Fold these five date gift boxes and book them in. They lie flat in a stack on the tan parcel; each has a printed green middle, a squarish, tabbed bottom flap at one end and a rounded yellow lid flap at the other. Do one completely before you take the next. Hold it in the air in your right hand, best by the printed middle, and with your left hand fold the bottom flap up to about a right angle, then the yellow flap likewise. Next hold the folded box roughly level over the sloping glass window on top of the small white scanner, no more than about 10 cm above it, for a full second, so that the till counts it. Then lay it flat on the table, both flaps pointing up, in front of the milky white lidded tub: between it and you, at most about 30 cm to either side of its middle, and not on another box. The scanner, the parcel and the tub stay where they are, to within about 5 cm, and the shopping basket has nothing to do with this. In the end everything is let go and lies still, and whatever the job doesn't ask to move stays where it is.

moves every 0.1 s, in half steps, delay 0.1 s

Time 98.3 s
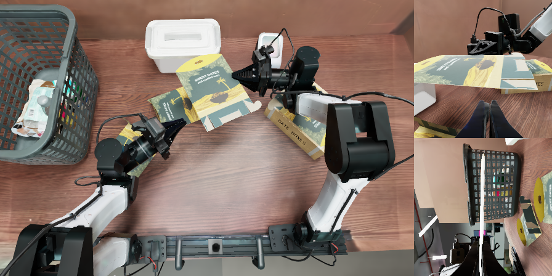C570 R515647348400501505500600496002 L484644311579500561561501421000

R493492494504494500499 L504512498493500499500
R497496497 L502508499
L503506501
hold
hold
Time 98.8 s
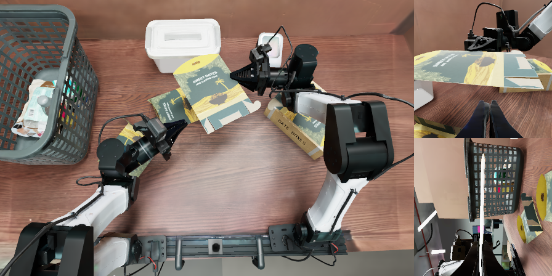C570 R514646347400500502500600498002 L485645311579501561561499421000

hold
hold
L510512493500504500500
L521524489500508500500
L539538485500512500500
